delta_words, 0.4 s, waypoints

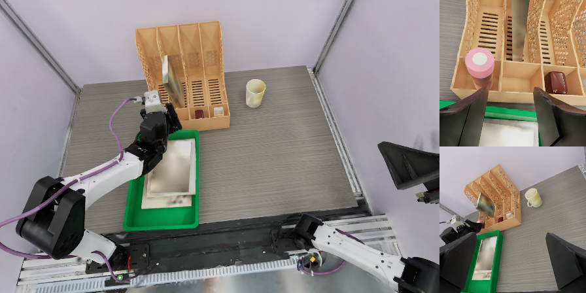R 306 347 168, -16 5 99, 85 52 11, 89. L -199 663 471, -7 28 96, 98 -16 12, 54. Camera 826, -2 89 46, 100 2 0

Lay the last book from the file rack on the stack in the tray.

R right 0 L up 32 away 77 tipaway 3 ccw 1 tipleft 1 close 1
